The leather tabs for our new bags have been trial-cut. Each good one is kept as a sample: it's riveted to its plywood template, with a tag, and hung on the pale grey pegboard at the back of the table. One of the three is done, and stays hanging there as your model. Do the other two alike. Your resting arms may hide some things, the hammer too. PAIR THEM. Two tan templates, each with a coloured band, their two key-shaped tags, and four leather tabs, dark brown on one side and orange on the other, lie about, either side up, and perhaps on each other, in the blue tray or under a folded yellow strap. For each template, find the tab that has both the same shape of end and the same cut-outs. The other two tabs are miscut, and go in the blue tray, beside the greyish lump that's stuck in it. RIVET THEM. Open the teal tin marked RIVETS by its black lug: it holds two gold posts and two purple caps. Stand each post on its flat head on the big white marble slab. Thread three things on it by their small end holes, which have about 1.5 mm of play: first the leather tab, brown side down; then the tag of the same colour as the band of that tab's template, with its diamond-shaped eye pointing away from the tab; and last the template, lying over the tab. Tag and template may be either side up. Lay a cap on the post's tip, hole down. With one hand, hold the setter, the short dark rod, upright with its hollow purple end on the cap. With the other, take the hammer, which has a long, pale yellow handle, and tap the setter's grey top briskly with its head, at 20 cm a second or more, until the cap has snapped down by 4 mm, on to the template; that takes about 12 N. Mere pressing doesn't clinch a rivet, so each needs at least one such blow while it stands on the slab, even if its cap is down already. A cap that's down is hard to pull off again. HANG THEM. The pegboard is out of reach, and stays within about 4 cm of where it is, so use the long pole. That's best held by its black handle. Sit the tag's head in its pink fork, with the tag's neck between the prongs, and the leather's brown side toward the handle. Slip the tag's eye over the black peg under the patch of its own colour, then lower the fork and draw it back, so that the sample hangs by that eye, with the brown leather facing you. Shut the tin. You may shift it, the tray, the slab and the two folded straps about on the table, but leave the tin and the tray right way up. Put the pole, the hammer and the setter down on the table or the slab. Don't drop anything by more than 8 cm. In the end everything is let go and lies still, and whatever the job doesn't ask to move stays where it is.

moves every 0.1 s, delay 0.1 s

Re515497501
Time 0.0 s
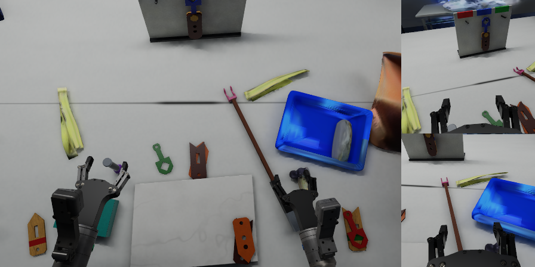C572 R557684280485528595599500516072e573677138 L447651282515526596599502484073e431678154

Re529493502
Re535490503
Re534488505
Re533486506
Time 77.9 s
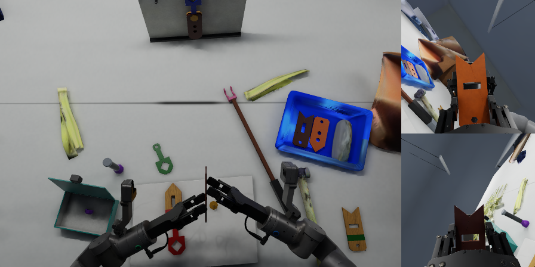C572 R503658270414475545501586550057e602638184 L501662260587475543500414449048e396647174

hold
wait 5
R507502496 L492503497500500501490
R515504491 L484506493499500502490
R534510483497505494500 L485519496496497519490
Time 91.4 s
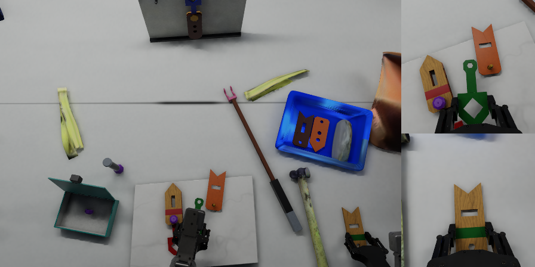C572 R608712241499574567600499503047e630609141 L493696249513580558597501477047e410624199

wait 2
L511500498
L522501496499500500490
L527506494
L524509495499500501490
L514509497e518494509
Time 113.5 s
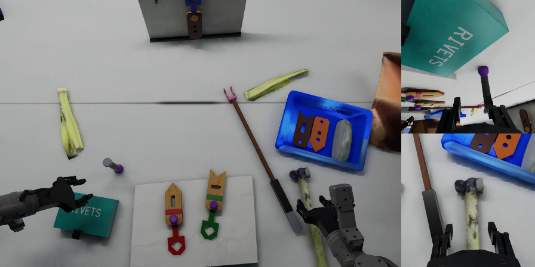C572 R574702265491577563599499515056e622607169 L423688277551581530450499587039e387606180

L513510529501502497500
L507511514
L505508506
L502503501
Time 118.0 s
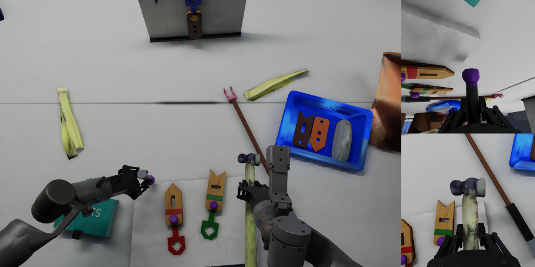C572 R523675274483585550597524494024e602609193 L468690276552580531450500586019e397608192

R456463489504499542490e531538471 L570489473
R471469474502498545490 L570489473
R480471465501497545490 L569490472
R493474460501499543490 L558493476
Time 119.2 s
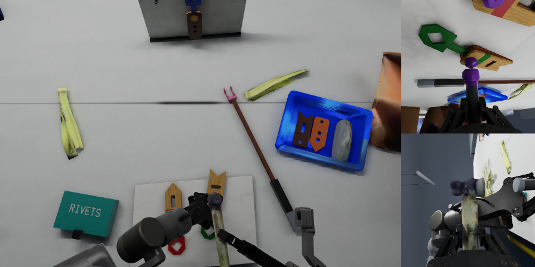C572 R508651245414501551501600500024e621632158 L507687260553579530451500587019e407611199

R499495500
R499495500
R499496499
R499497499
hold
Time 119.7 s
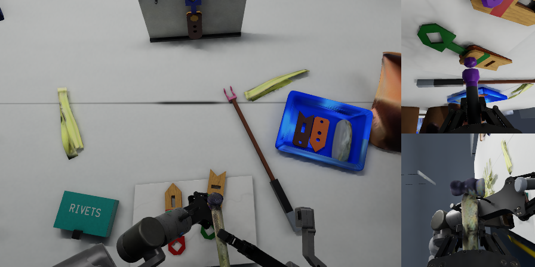C572 R507650245414501551501600500024e622632158 L507687261553579530451500587019e407611199

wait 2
R501499501 L500504500
R502499502 L500508501
R502500502 L501510500
R502502502 L500510499
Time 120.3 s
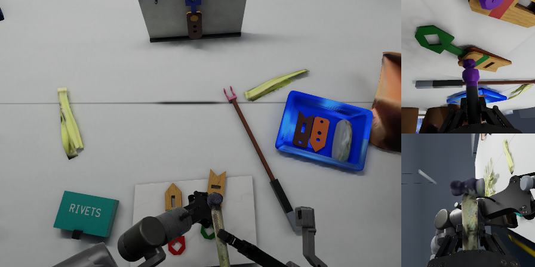C572 R508649245414500550500600501024e621632158 L507689261553579530451500587019e407612199

R501503501e498509495 L500508499
R501502501e498510494 L500506499
R501503500 L501504499
R501503500 L500502499
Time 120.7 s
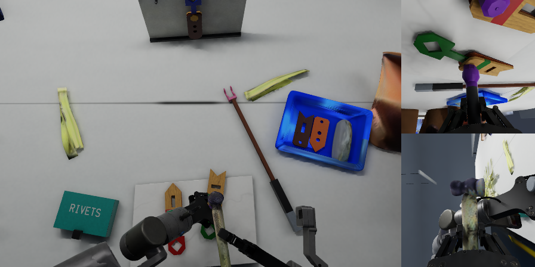C572 R508650245414500550500600500024e621634157 L508691261553579530451500587019e408613199

L499502499
L499502498
L499502498
L499502499
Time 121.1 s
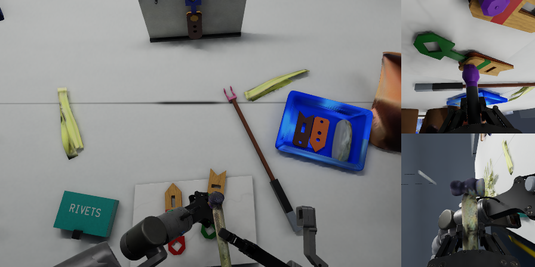C572 R508650246414500551500600500024e621634156 L508691261553579530451500587019e408613199

L499502499
L499502499
L499502499
R500544501 L499502499
R500587502 L499502499
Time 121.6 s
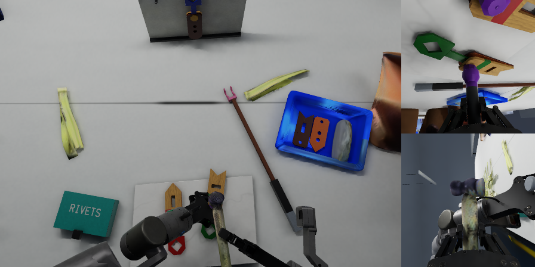C572 R508654246414498550500600504024e620636157 L508691261554579530451500587019e408613199

R501572499496500499490 L499503499
R500525498 L499505499
R502475500e505495492
R502444500e512485490
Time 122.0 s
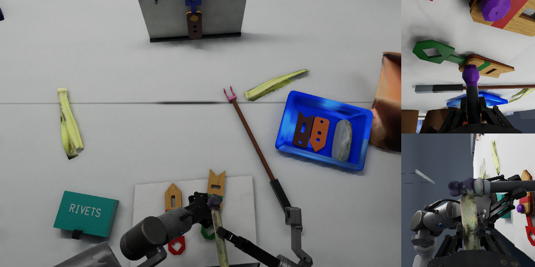C572 R508669246414502550502600499023e617642157 L507692261553579530451500587019e408613199

R500439499
R498456499
R500480500
R500491500
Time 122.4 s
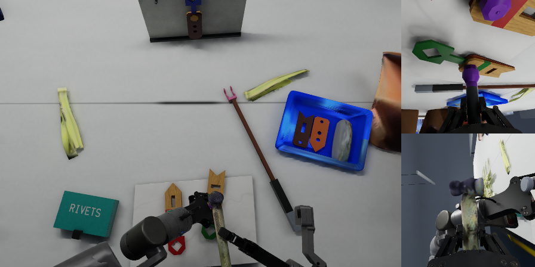C572 R508650246414501550501600500023e620638155 L507692261553579530451500587019e408613199

hold
hold
L499491501
L499480502
L483482525
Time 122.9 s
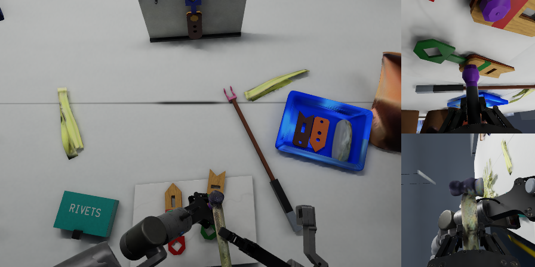C572 R508650246414501550501600500023e620638155 L507690261553580529452500587019e408612200

Re497508495 L468490547
Re497510494 L455500562502498501490
L456502563
R490500497 L463498519
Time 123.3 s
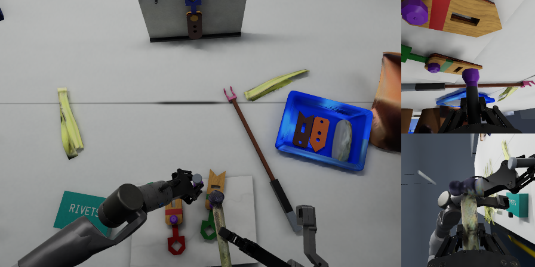C572 R508650246414501550501600500023e618640155 L492689281554579529453500588019e406609198

R481500496 L470494475
R459498490e478533505 L480492443
R444498486e467543508 L484489434
R445496480 L488490439
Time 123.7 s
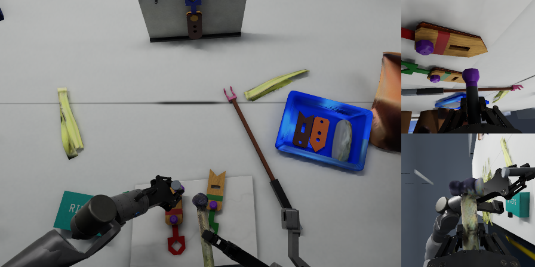C572 R493650243414501551502600501023e613647157 L482687264552580530451499587019e396608190

R456498480 L490492450
R472499484 L495498474
R484499488e486516493 L498503492
R495500496e491512492
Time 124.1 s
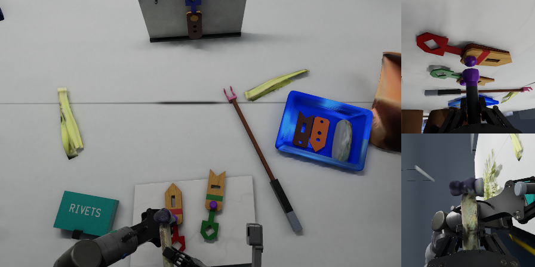C572 R480650236413501550501600501023e605656159 L479687251553579530452499588019e387607181

hold
R502499502 L500498502
R502500501 L500498502
R502500502 L500498501
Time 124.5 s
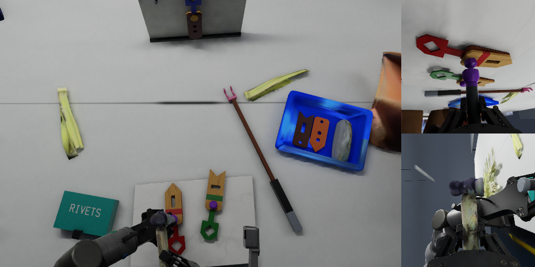C572 R479650236413501550501600500023e603658158 L479687251553580530452499588019e387607181

hold
hold
hold
hold
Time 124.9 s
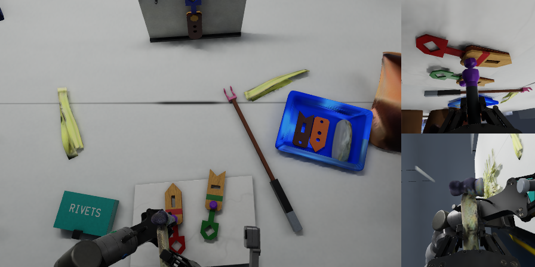C572 R480650236414501550501600500023e603658158 L479687251553579530452499588019e387607181

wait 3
R500501500 L500504500
R499502500 L500508501
L499511500
L500512499
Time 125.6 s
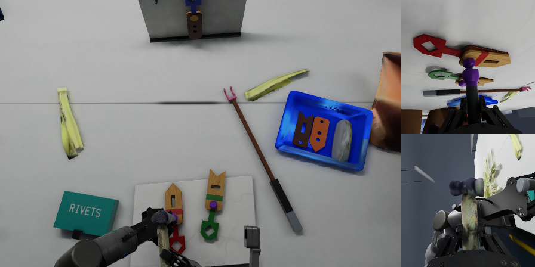C572 R480650236414501551501600500023e603659157 L479688251553579531451499587019e387608181

Re496505495 L500510499
Re496506494 L500508498
L500505499
L500504499
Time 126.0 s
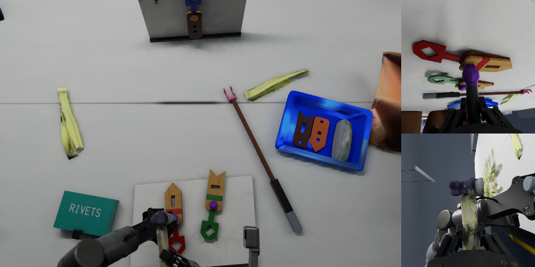C572 R479650236414501550501600500023e602660156 L479690251553579530451499587019e387609181

L500503499
L500503498
L500503499
L500502499
L499502499
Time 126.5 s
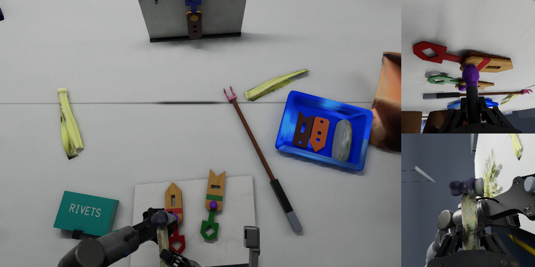C572 R479650236414501550501600500023e601660156 L479691251553579531452499587019e387609182

L499502498
L499502499
L499502499
R501543501 L499502499
R502587501 L499502499
R501574499497501498490 L499503499
R500526498 L499505499
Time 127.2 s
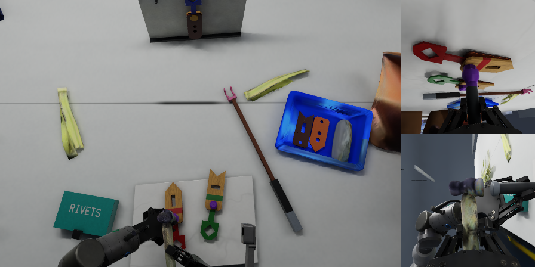C572 R480670236414499551500600502024e600662154 L479692251553579530452499587019e387609182

R501476500
R501445499
R500438500
R499452500
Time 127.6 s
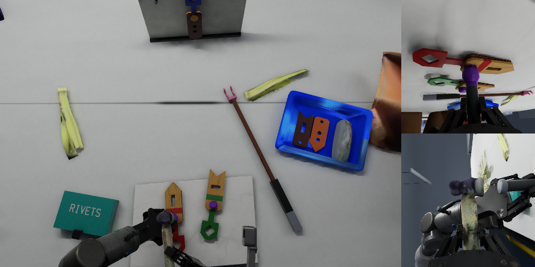C572 R480655236414501551501600500023e601661154 L479692251553579530452499588019e388609182

R500480500
R500491500
hold
hold
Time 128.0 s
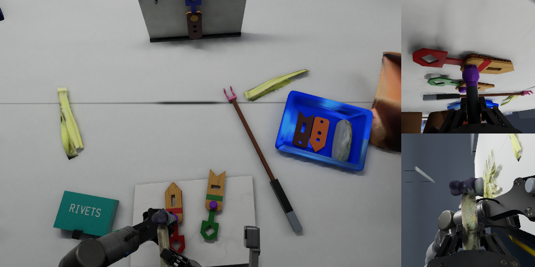C572 R480651236414500551501600501023e603659156 L479692251553579530452499588019e387609181

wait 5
R509505502500500497490 L500492500
R517510505501500493490 L499483500
R535520512503500485490 L482481517
R547526517504500479490 L466485534
R557530522505501475490 L452495545
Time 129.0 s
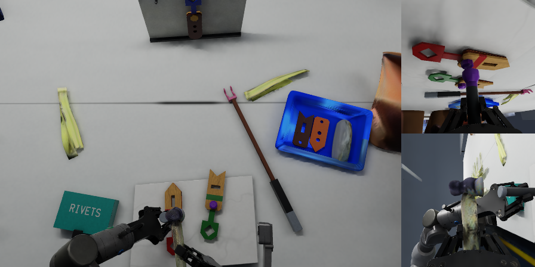C572 R492659239415516551521598503023e610652155 L472687256553580529453500588019e387607181

R558531522505501474490 L450501544
R560533522505501473490 L450506544
R560532522505501473490 L451509544
R561532523505501473490 L451513543
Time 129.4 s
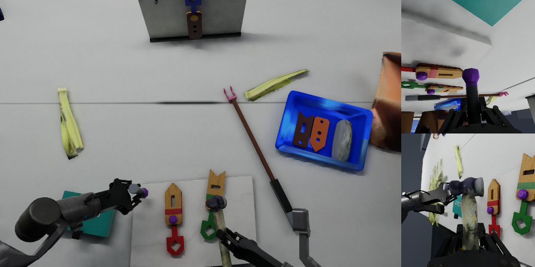C572 R516672247427544553556582510023e619640154 L453690273554579529453500588019e390608185

R560532522505501472490 L451516542
R560533521504501472490 L459520536
R559531521504501473490 L465524530
R561532521505501473490 L482521516
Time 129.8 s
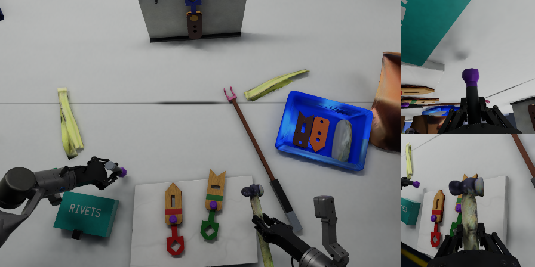C572 R540686255450566556584552515023e622634154 L436698287553579529453499588019e399614193

R560532520505501474490 L493517506
R560533520504501474490 L501508502
R560533520503501475490 L502504502
R552533517503501479490 L502500502
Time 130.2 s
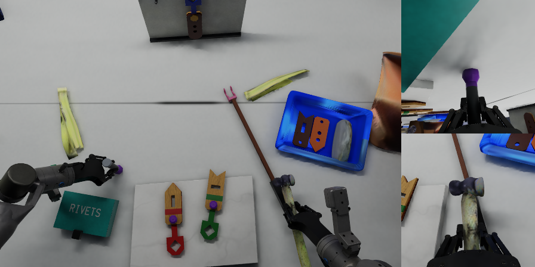C572 R564699263477576561597515517023e622633156 L434703289553580530452499587019e403619196

R545534514503501482490
R525528507501501490490
R509520503
R502512501
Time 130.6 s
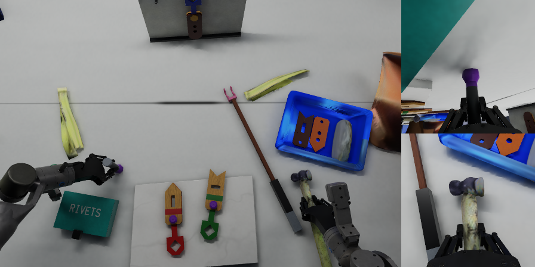C572 R574709267489577563599500517023e620635158 L434703289553579530451499587019e403619196

R503509500
R503505500
R503503500
R504502500
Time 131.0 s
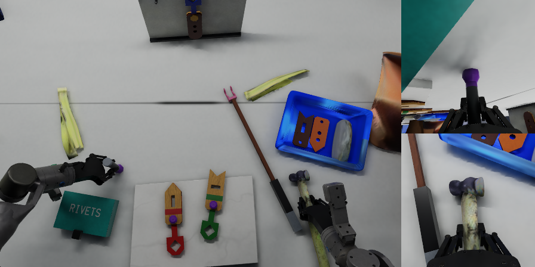C572 R574711267489577563599500517023e620636158 L434703289553579530452499587019e403619196

R504501500
R504501500
R504501500
R503501501
R502501501
hold
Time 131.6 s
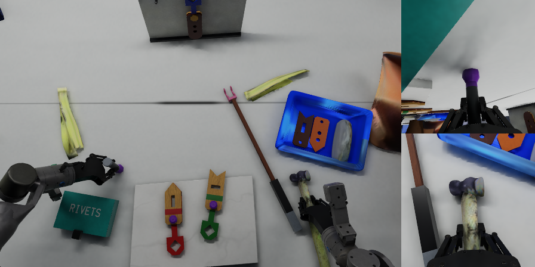C572 R575711267490577563599499517023e620636158 L434703289553579530452499587019e403619196

hold
hold
R500500500500500500517 L500500500500500500540
R500501500500500500517 L500500500500500500540
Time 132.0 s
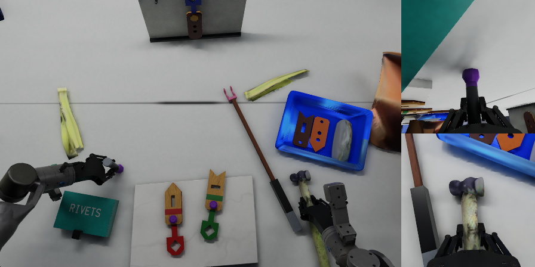C572 R575711267490577563599499516025e620636158 L434703289553579530452499587025e403619196

R500501500500500500514 L500500500500500500534
R500502499 L500499500500499500515
R500492499
R500481499 L497499501
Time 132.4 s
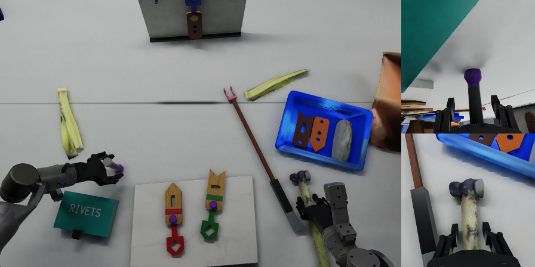C572 R575711267490577563599499516039e620635158 L435703289553579530452500587059e403618195

R482467498501493501500 L492491498
R464461496503486501500 L489483494
R457479495503485501500 L479468485498499498500
R459500495503485500500 L474457477496498496500
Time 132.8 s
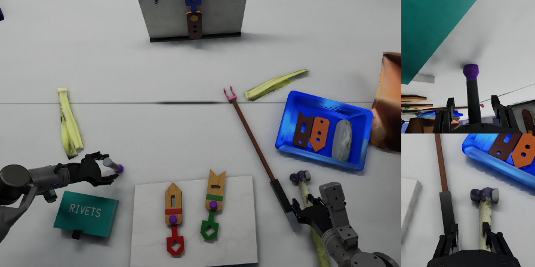C572 R564699266480575563595499530039e621633158 L431696285554579529451502587059e398615191

R475511494501491500500 L496469462486489483500
R492510497 L524485447475482471500
R500506499 L535497438475479466500
R499504498 L535498439478476464500
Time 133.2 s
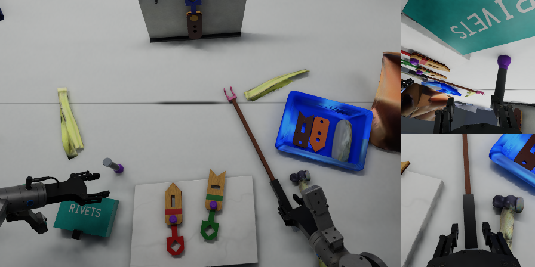C572 R558702265475574563593499538039e620634159 L436686268574562525441543568059e386613177

R500502499 L533501438476474467500
R500502499 L533503440474474470500
R500502499 L534502442475474469500
L535504444476474468500
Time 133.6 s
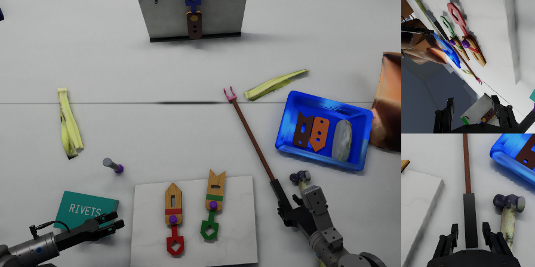C572 R558702265475574562593499538039e620634160 L449684246584532543455587522059e376615158

L535507448476474467500
L536508453477474467500
L538509461476472469500
L540509466473471471500
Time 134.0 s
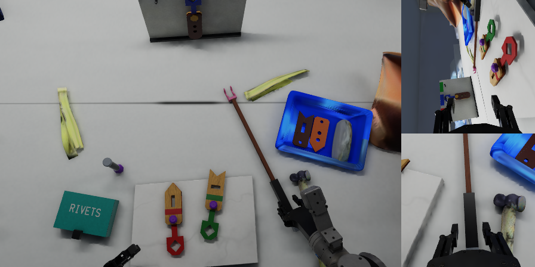C572 R558702264475574562593499538039e620634160 L461685232569512572502598481059e375619152

L543507473473473470500
L543507481474473469500
L544506492475473469500e529561523
L546505499475474469500e538568515
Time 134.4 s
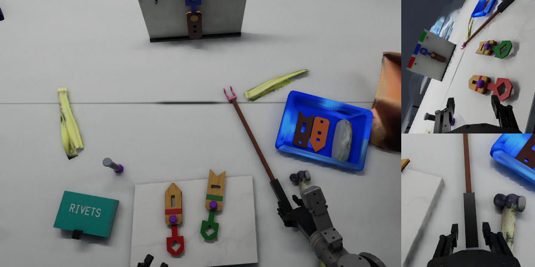C572 R558702264475574562593499538039e620634159 L475689226538521590555574460059e384636161

L545505511473471472500
L547505519470470476500
L548502528469473476500e580569500
L547502533468474474500e608576463
